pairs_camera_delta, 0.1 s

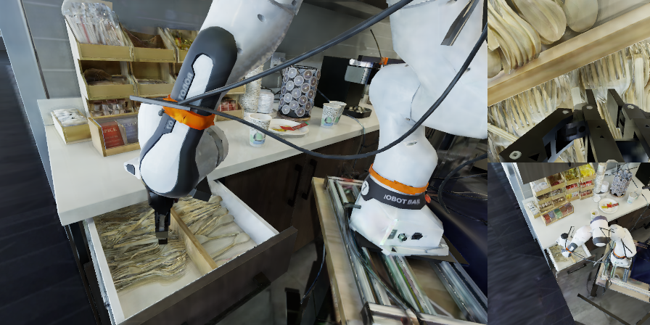R -202 186 592, -14 89 44, 25 46 -85, 19. Camera 361, 9 -89 -46

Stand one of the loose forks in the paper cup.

position x=-7 y=+4 z=+5 rotation rx=+0.5 ry=-1.0 rz=+1.1
